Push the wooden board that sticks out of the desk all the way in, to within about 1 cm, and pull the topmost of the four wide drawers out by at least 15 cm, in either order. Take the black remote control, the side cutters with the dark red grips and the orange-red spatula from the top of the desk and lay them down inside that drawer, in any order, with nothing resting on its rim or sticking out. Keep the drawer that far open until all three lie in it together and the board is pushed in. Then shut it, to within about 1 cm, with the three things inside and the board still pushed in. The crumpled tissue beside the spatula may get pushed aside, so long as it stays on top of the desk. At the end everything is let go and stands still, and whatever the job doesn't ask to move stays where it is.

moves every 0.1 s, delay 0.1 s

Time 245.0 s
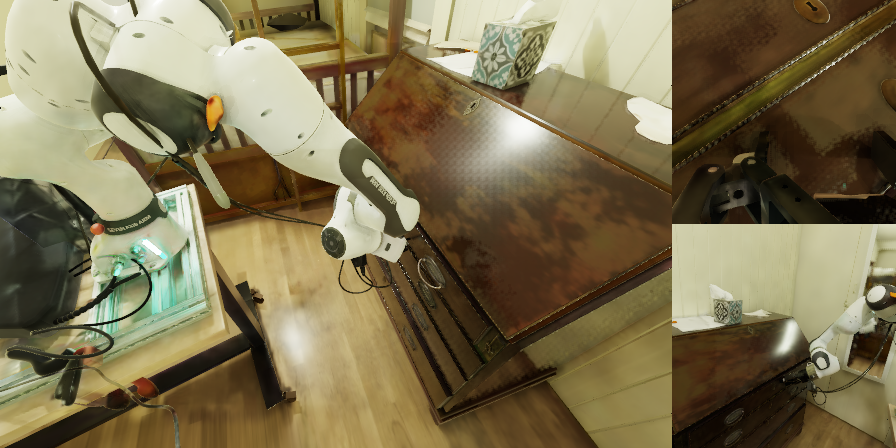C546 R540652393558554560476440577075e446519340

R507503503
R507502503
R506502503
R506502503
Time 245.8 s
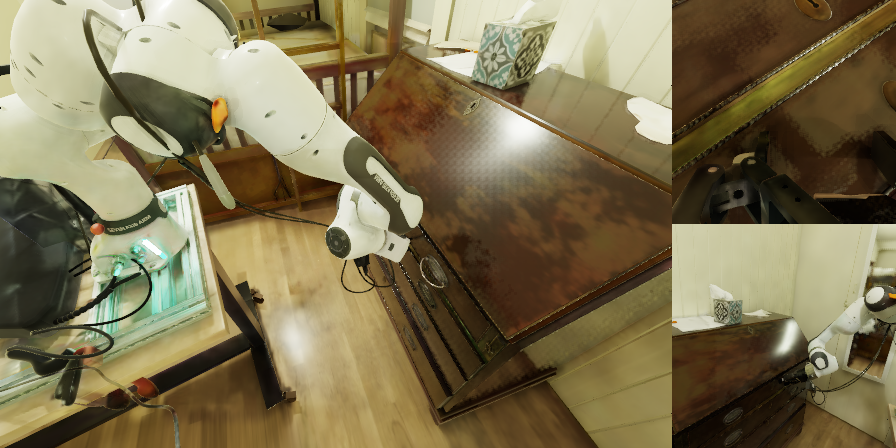C546 R541653393557555561477440576075e447520341

R503500502
R503500501
R503500501
R503499501
R503499501
R503499501
R503499501
R492493498
R482487495
R464477489
R446467484
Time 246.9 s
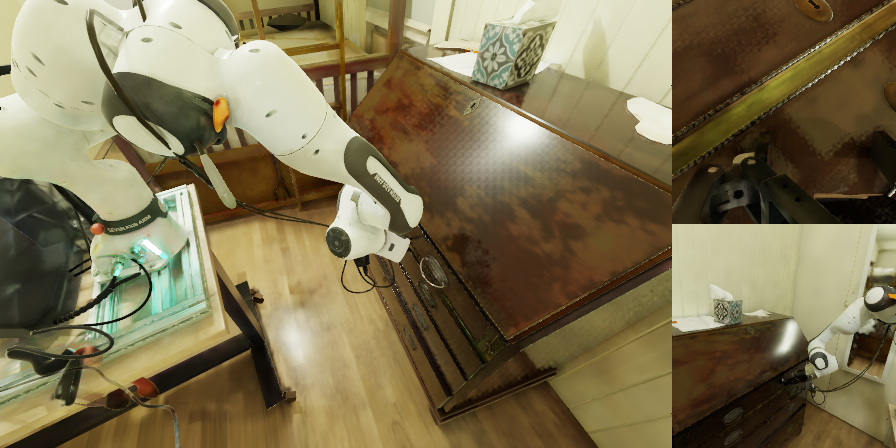C546 R541653393557555561477440576075e446519340

R437461481
R434458481
R444463485
R453470491
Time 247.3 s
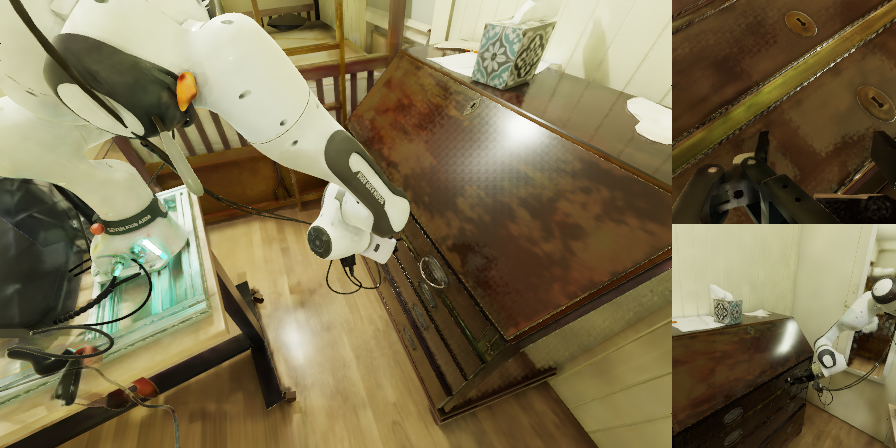C546 R530647389557555560479439576075e442511337

R465477496
R473483500
R478486501
R481488500
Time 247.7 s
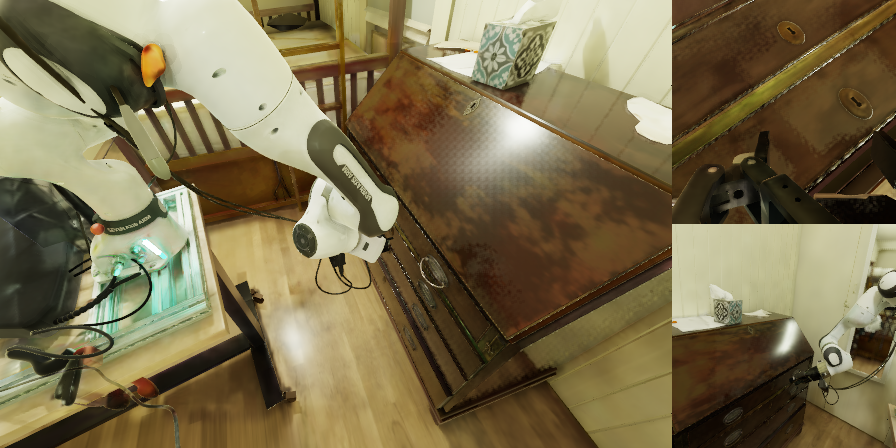C546 R525643387557556561478439576075e439505336

R482489499
R482489498
R482491498
R483494500
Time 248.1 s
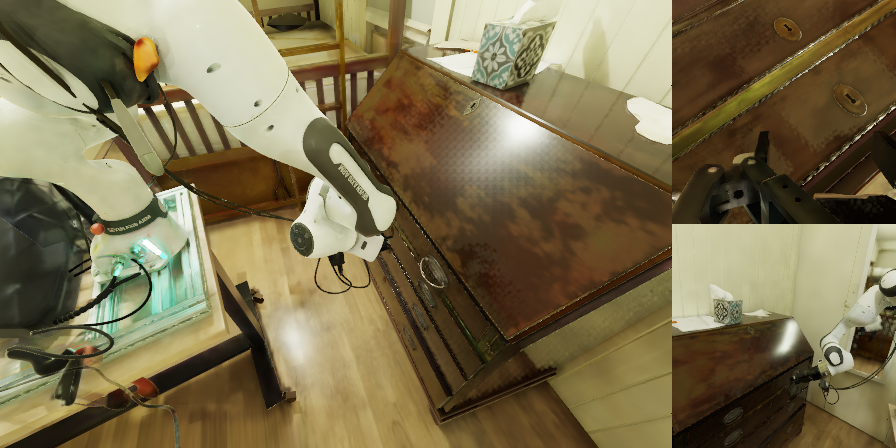C546 R524641387558554561477440576075e438504335

R485499502
R490502504
R495503505
R500503503
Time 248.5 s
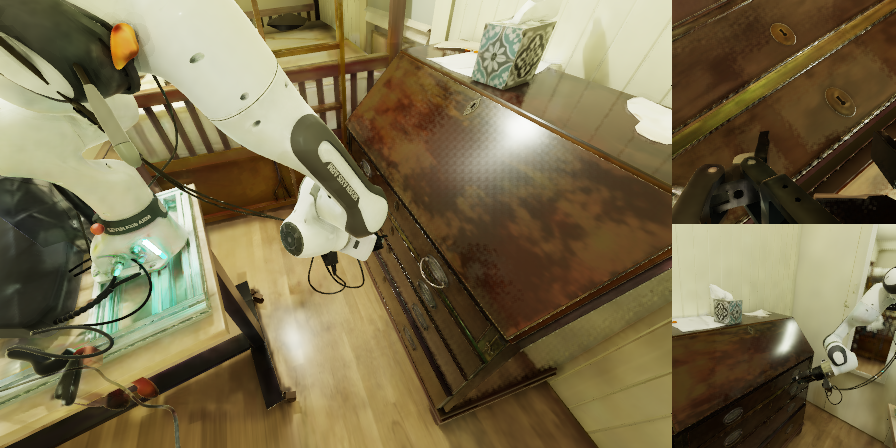C546 R520640386558554561476440576075e436501334

R502502501
R503502500
R503502500
R503502500
R503502500
R503502500
R503503500
R502503500
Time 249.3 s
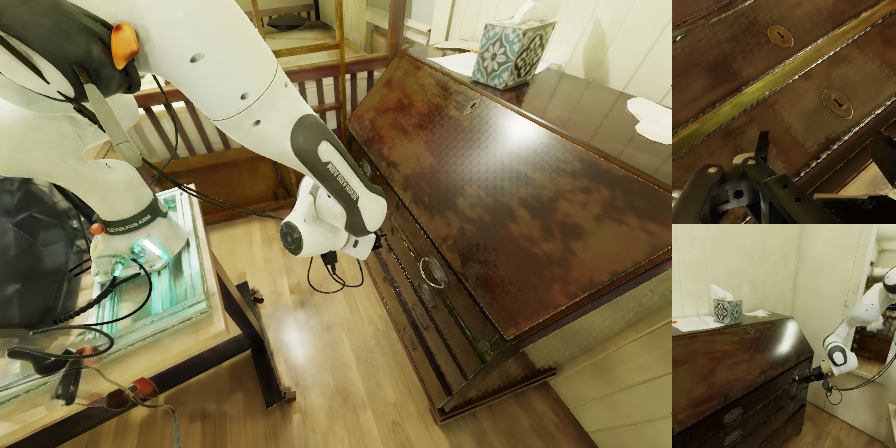C546 R520640387558554561476440576075e436501334

R501503500
R500504501
R500504501
R500504500
R500503499
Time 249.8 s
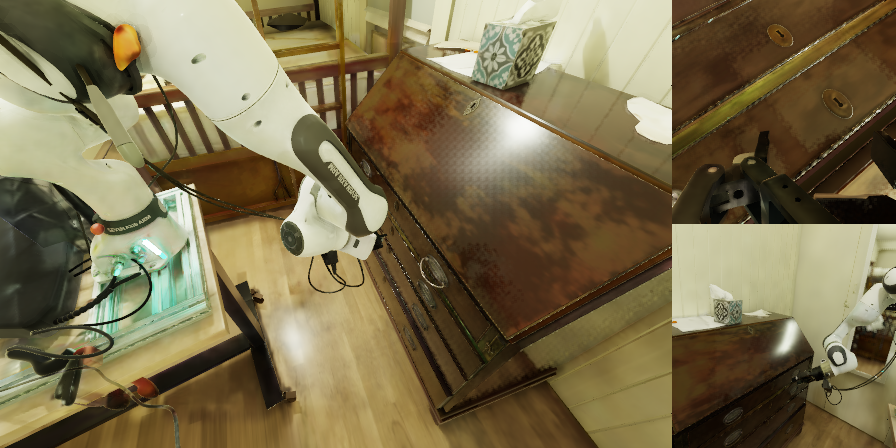C546 R520640387558554561476440576075e436501334

R500502499
hold
hold
hold
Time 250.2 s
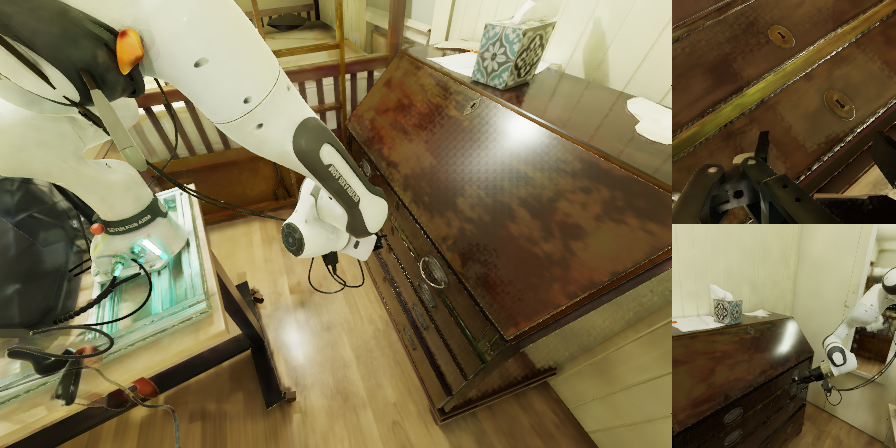C546 R520640387558554561476439576075e436502334

hold
hold
hold
hold
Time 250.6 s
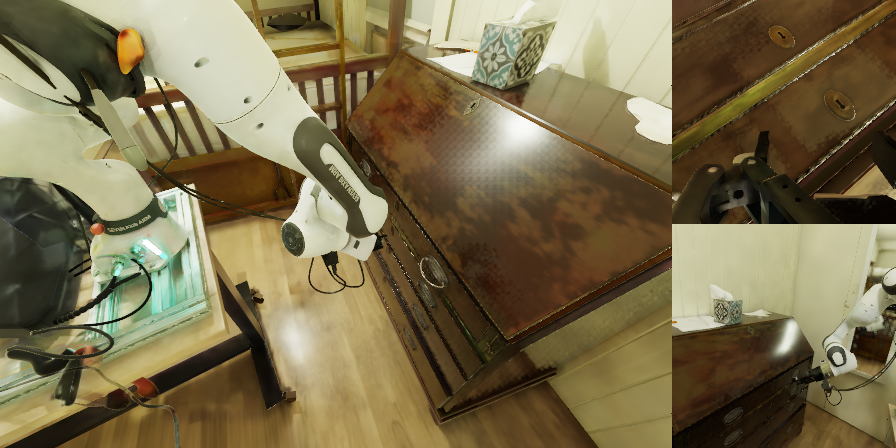C546 R520641387558554561476440576075e436502334

hold
hold
hold
hold
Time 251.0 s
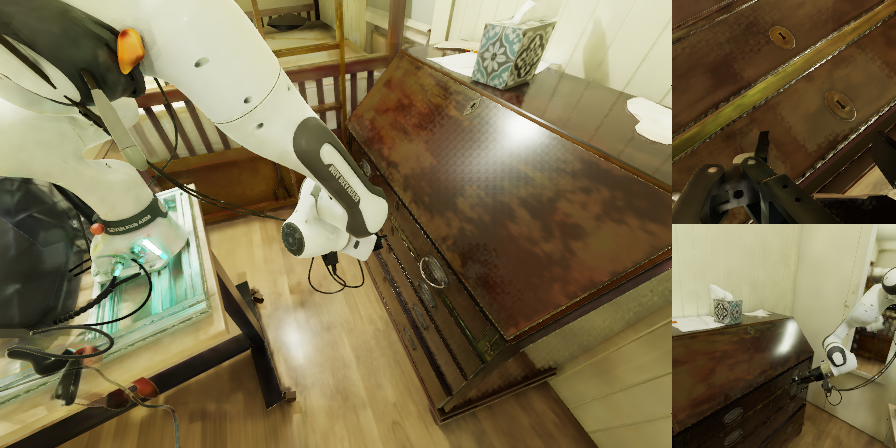C546 R520641387558554561476440576075e436502334

hold
hold
hold
hold
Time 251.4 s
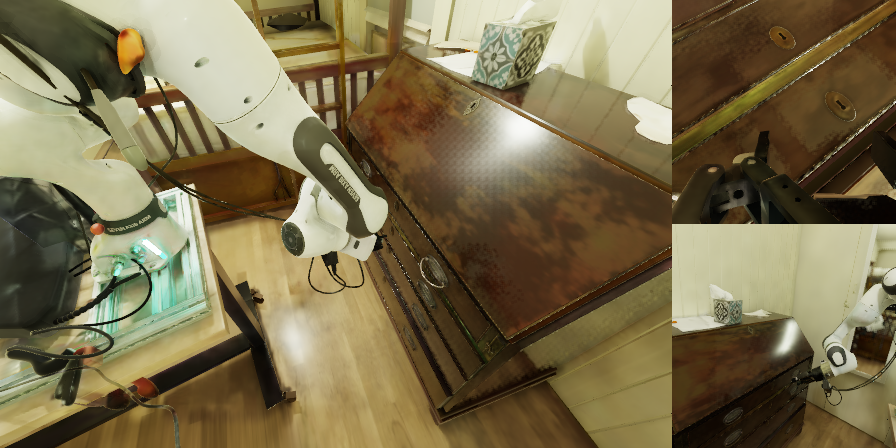C546 R520641387558554561476440576075e436502334

done
